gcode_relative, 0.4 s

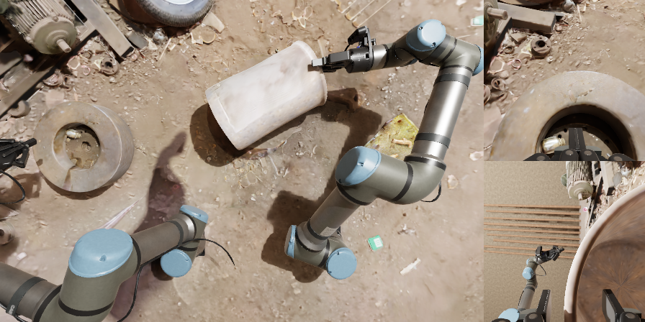R 693 -182 266, -9 100 1, 0 1 -100, 50. L 457 738 307, 46 -36 -81, -59 -80 2, 0. Camera 451 17 1110, -8 4 -100, -1 -100 -4

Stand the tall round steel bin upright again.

T1 G91 G1 X-0.3 Y0.1 Z0.1 A0.0 B0.0 C0.0 S45.6
T2 G91 G1 X0.0 Y0.0 Z0.0 A0.0 B0.0 C0.0 S0.1
